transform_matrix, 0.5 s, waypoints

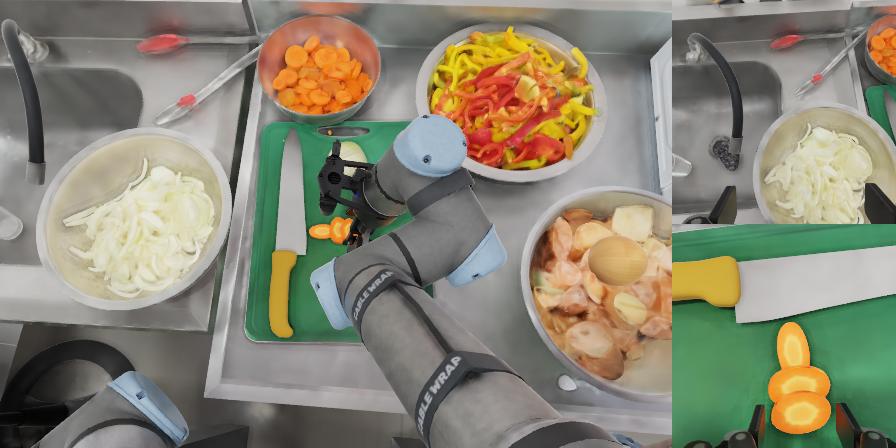R 440 -84 35, -1 31 -95, 100 -5 -3, 53. L 372 334 417, 48 -1 -88, -3 -100 0, 88. Camera 171 -107 808, 33 6 -94, 8 -100 -4
right matrix: 0.054 0.998 -0.011 0.440 0.949 -0.048 0.310 -0.084 0.309 -0.027 -0.951 0.035; gripper: 0.053
left matrix: 0.879 -0.026 0.477 0.372 -0.024 -1.000 -0.011 0.334 0.477 -0.002 -0.879 0.417; gripper: 0.088

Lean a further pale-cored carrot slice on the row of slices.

right matrix: 0.054 0.998 -0.011 0.440 0.949 -0.048 0.310 -0.083 0.309 -0.027 -0.951 0.058; gripper: 0.042
